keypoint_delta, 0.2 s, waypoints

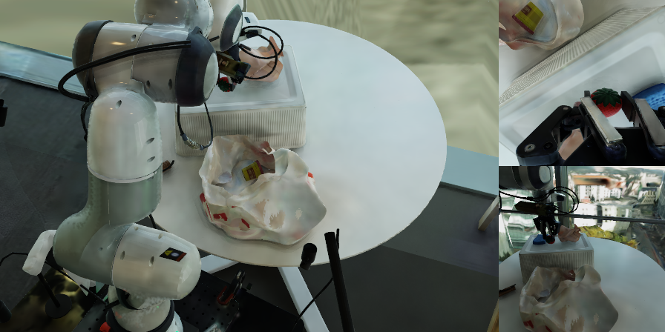R -58 987 1095, -1 100 10, -90 -5 44, 40. Camera 1200, 1 77 63, 100 -1 0

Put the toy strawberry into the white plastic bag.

R510477444463498508537502478
